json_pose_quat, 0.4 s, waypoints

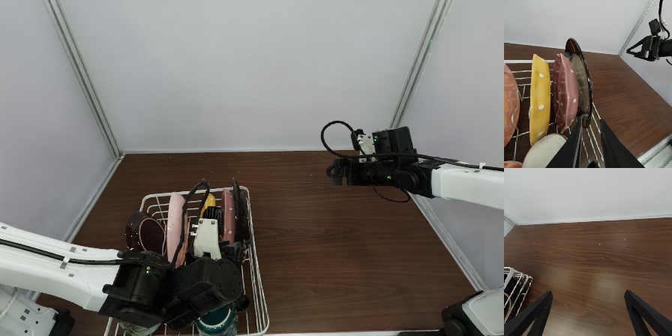R 382 -251 186, 75 30 -59, 21 -95 -23, 93. L 146 53 187, 84 -37 -40, -29 -93 24, 22. Camera -170 11 657, 77 0 -63, -1 -100 -1
{"right": {"position": [0.382, -0.251, 0.186], "rotation": [0.149, -0.891, -0.046, -0.426], "gripper": 0.093}, "left": {"position": [0.146, 0.053, 0.187], "rotation": [0.182, 0.835, -0.062, 0.516], "gripper": 0.022}}

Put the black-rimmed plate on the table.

{"left": {"position": [0.179, 0.033, 0.170], "rotation": [0.186, 0.836, -0.072, 0.512]}}
